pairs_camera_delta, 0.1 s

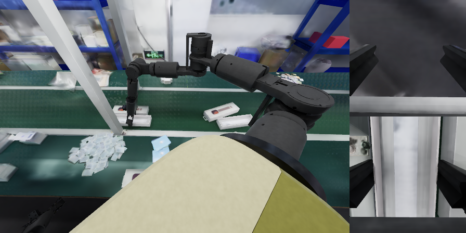R -271 24 757, -27 63 73, 4 -75 66, 67. L -654 474 627, -48 5 87, 72 -54 43, 78. Base. Head -42 49. Camera 609, 0 -66 -75

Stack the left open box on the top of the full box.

R: position x=+0 y=-8 z=-9 rotation rx=+0.0 ry=+0.1 rz=+0.0 grip=-5 | L: position x=+0 y=+0 z=+0 rotation rx=-0.1 ry=+0.0 rz=+0.0 | head pan=+0.1 tilt=-0.1
